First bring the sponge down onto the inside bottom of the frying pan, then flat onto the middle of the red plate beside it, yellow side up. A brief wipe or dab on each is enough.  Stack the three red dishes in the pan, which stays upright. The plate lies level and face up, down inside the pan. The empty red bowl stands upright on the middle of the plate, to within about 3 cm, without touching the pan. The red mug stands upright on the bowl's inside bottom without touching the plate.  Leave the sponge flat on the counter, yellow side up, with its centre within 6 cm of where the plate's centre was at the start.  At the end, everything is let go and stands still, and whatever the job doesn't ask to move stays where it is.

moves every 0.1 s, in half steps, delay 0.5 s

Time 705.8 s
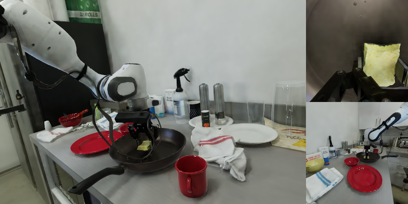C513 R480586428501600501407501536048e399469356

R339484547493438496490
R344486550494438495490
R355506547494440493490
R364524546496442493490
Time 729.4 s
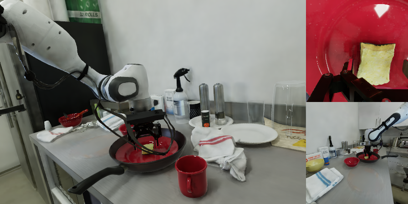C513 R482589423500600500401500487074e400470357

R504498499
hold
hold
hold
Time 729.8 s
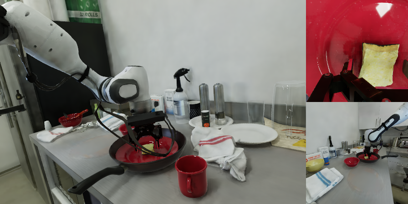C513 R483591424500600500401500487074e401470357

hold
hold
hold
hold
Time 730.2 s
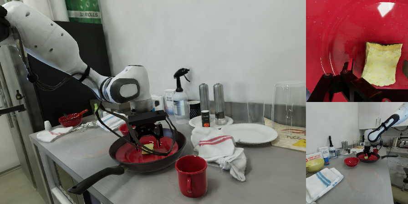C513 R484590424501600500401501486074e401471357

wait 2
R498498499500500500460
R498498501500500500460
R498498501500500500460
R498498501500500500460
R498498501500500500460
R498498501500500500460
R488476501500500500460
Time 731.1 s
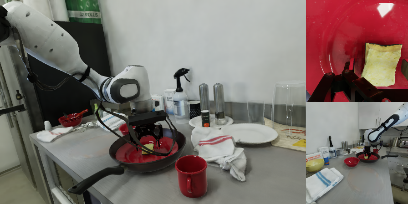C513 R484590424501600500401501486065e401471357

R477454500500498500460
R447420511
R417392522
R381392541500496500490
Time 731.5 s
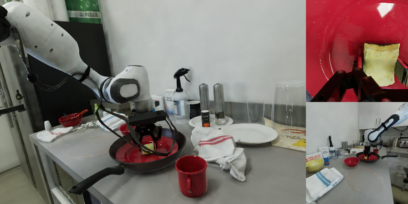C513 R484590424501600500401501486048e401470357

R355404553500496500490
R339438564499494498490
R335466571499494498490
R340488572499494498490
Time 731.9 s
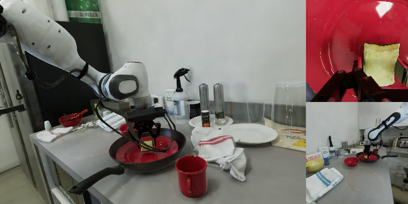C513 R482585425500600500401500485048e399468356

R345500575499496498490
R352506577499496496490
R356510578499496496490
R364532577501496496490
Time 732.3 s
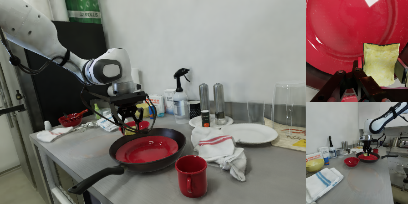C513 R464571436500600501402500480048e389461354

R373554577501496496490
R402584562
R428608552503500497490
R460606535
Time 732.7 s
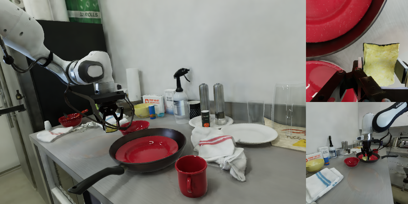C513 R440571450499600499403499474048e383459357

R481594522504504499490
R495568512505506496490
R498548509505506496490
R500526508505506496490
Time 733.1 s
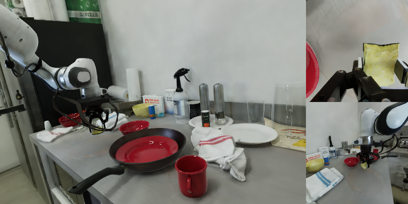C513 R419579461500600498405499469048e380461362

R500512506505506496490
R501506504505506496490
R501504504505506496490
R501504504503506497490
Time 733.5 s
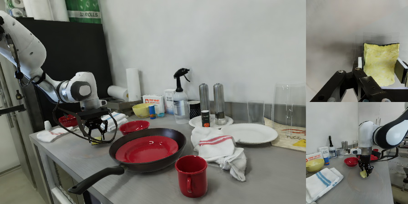C513 R417590463499600498405498468048e382465367

R501504502503506497490
R498504501
R498504499
R498502499
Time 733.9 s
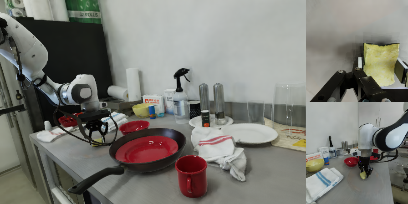C513 R417592463499600498405498469048e383466368

hold
hold
hold
hold
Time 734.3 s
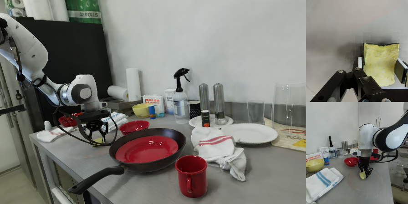C513 R417593464500600500404500471048e383466368

hold
hold
R499496498500498500538
R499494498500498500538
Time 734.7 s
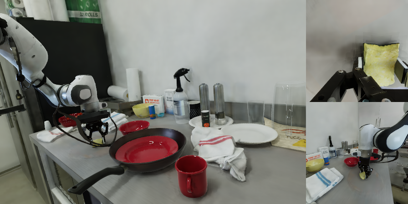C513 R417593464500600500404500471048e383466368

R504470499501498498538
R508446500501500496530
R533418507505500482521
R558398512507500469512
R582406518511500453500
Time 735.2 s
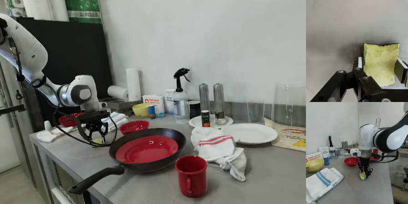C513 R417593464500600500404500471056e383466368

R597422524515500445500
R593452525516500447500
R581476522514500454500
R563492517511502468500
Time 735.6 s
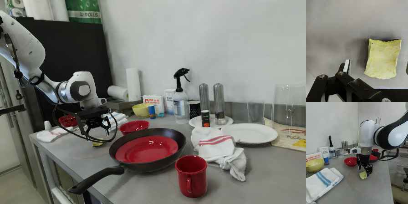C513 R420587465506600502405506471084e381464367

R548500515509502474500
R531504512504500486500
R517508509502500493500
R509508510
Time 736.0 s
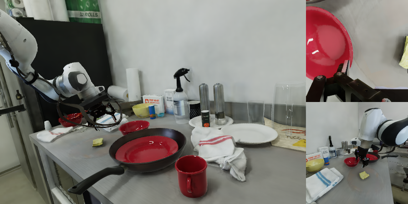C513 R434574469533594510410534472086e377461364

R509508508
R507508508
R509508508
R507508508
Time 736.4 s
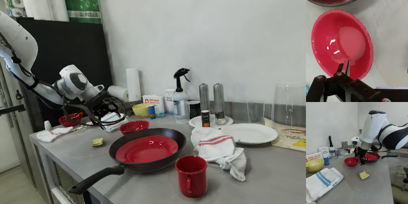C513 R441573470545588513416547474086e376461364

R507506508
R507504508
R507500508
R504498505
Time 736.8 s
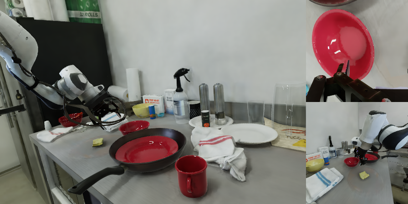C513 R441573470545588514416547474086e376461365

hold
hold
hold
hold
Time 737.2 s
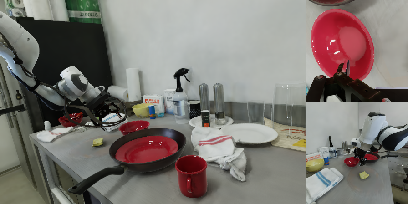C513 R442574471545588514416547474086e377462365

hold
R513524500500500500460
R524550505500500500460
R534566509500500500460
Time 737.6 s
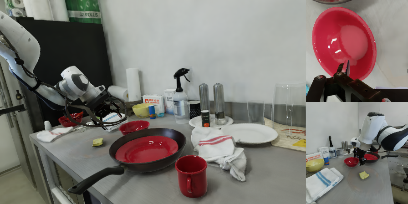C513 R442574472545588514416548474086e377463366

R540576515500500500460
R534562517501500502460
R528544517502500501460
R517522514502500501460
R511508509502500499467
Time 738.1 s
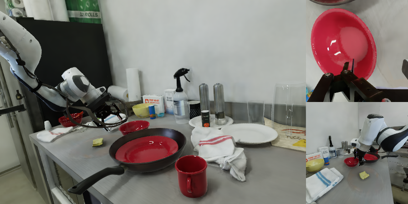C513 R443577471546588513416548474068e378464367

R504496507502500499476
R501490504502500499486
R498468501502500501494
R498444501502500501494
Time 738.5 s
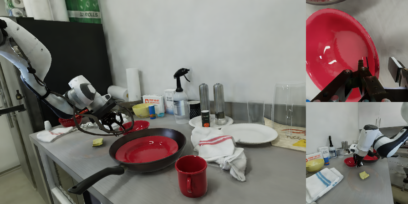C513 R448587472545588512416547474025e381469372

R500398492502500501494
R500362479
R511354436499502502494
R516362399497504503494
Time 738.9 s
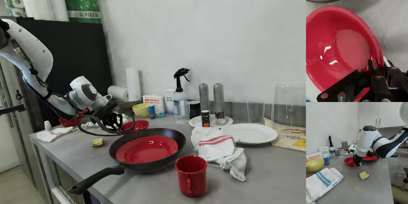C513 R448586473546588513416547474007e381469373

R522406356495504504494
R523446329495504506494
R521476315496504507494
R521490315498504507494
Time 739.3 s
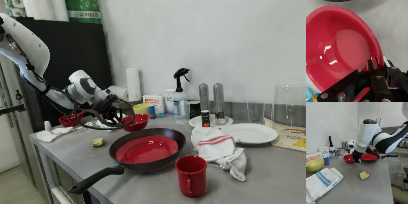C513 R450576474547587514416549476007e380466369

R518496320502504506494
R517500324503502503494
R512528342503502503494
R510554357
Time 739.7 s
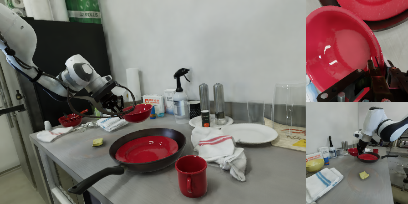C513 R457562459549587511416550479007e377458357

R499576398
R493586435
R489572470
R489556491
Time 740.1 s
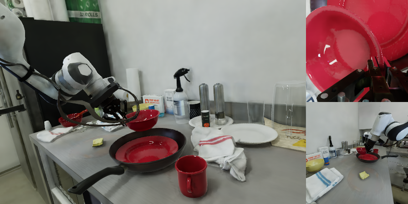C513 R465563434547588508414548483007e376453346

R494536500
R498522501
R501512502
R502508501
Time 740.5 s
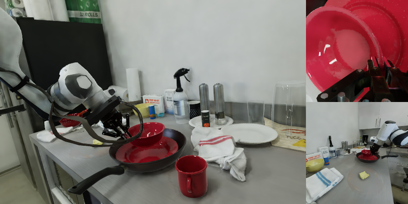C513 R466576418547588508414547482007e377452343

R503502503
R505498503
R505494503
R506492505
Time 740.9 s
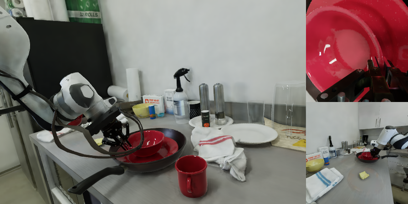C513 R465583418546588508414547482007e380454346

R506492505
R506492505
R505492503
R502494501
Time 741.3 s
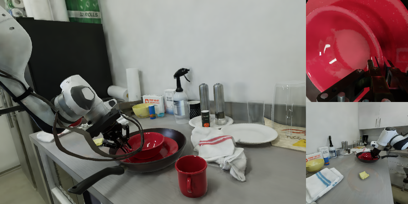C513 R465584417546588508413547482007e381454346

R502496499
hold
hold
hold
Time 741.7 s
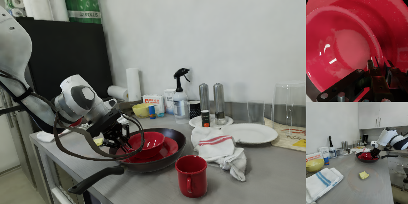C513 R465584418546588509414547482007e381454346

hold
hold
hold
hold
R496496499500502500540
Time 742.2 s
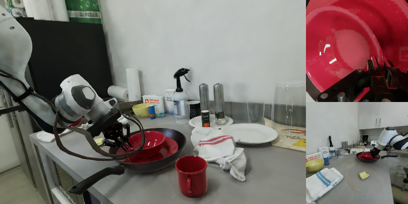C513 R466583418547588509414547482007e381454346

R496494499500502500540
R491486498500502500540
R484478496498500501540
R487464477499500502540
R489452455497502505540
R515444408494502514540
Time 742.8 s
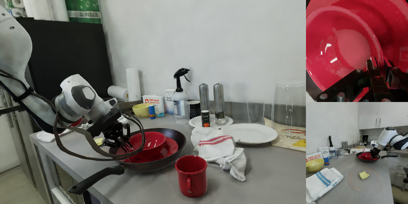C513 R466583418547588509414548483018e381454346

R536442373490500522531
R560458351488498531522
R575476345488496537513
R586498352489494541500
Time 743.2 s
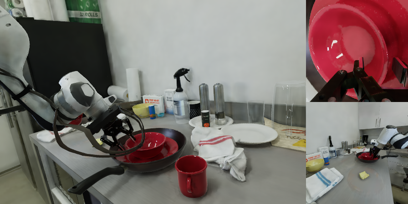C513 R467579419548587511414549484050e379453344

R598510365490494543500
R608518379490494545500
R615526389492494544500
R608532408493494542500
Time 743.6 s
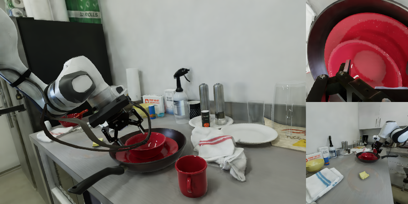C513 R478569399538592507409539485086e377451336

R601534425495492539500
R578534452497492532500
R561530474499494525500
R535526498501494518500
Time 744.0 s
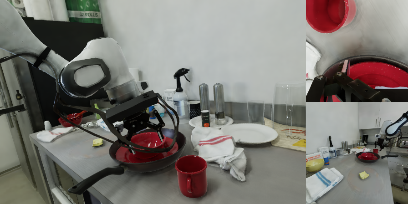C513 R493567375520598502403520484086e382453335

R516522512502494514500
R501518518503494512500
R495516520505494509500
R491514519505494509500
